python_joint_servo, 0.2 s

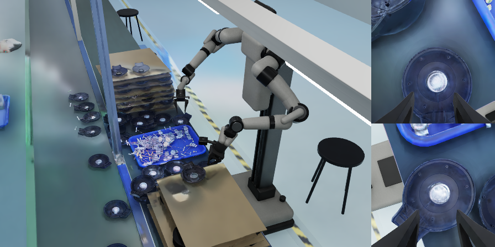R joints 7 73 -21 -122 6 23 -44, 388 -230 64, 13 43 -89, 96 -29 0, 43. L joints 26 56 5 -134 29 58 -12, 401 257 69, 41 -20 -89, -45 -89 -1, 43. Torso joints 709. Base. Camera 970 1531 1245, -27 -78 -56, -94 33 0
right.servo_j([0.122, 1.274, -0.363, -2.124, 0.097, 0.398, -0.764])
right.gripper.move(0.043)
left.servo_j([0.455, 0.970, 0.086, -2.331, 0.505, 1.004, -0.208])
left.gripper.move(0.043)
torso.move(0.709)
base.move(0.000, 0.000, 0.000)

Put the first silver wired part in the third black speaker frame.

right.servo_j([0.122, 1.275, -0.362, -2.124, 0.097, 0.402, -0.761])
right.gripper.move(0.044)
left.servo_j([0.461, 0.970, 0.084, -2.331, 0.505, 1.004, -0.208])
left.gripper.move(0.044)
